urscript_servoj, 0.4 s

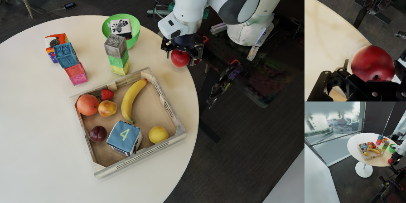R joints -10 0 -2 -166 3 165 -43, 338 -71 30, 0 0 -100, -51 86 0, 88. Camera 747 234 648, -30 -34 -89, -75 66 0
servoj([-0.1713, -0.0050, -0.0293, -2.8992, 0.0486, 2.8875, -0.7564])
rq_move(0)

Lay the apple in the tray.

servoj([-0.1716, -0.0187, -0.0314, -2.9044, 0.0454, 2.8793, -0.7563])
rq_move(116)
